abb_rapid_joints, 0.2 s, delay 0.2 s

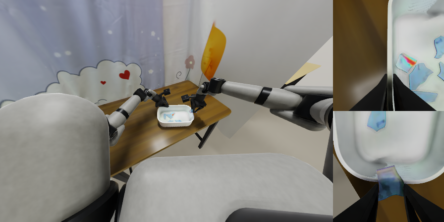R joints -49 48 -54 -108 -10 39 -73, 504 -136 96, -3 17 -99, 100 7 -2, 33. L joints -29 24 -26 -83 -6 15 -73, 585 40 65, 1 -70 -71, -100 -1 0, 8. Torso joints 577. Base. Camera 66 56 549, 69 -1 -72, -3 -100 -1
T_ROB_R: MoveAbsJ [-48.6,48.1,-54.5,-107.9,-9.9,38.7,-73.5], vmax, fine, tool0;
T_ROB_R: g_MoveTo 32.7;
T_ROB_L: MoveAbsJ [-28.6,24.1,-26.5,-83.2,-6.1,15.3,-73.5], vmax, fine, tool0;
T_ROB_L: g_MoveTo 7.5;
Set_torso [577.1];
Set_base [0.0,0.0,0.0];

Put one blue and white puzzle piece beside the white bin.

T_ROB_R: MoveAbsJ [-45.5,56.7,-52.5,-109.8,-6.8,35.6,-70.2], vmax, fine, tool0;
T_ROB_R: g_MoveTo 27.1;
T_ROB_L: MoveAbsJ [-28.9,23.8,-26.1,-82.3,-6.3,14.4,-74.1], vmax, fine, tool0;
T_ROB_L: g_MoveTo 2.9;
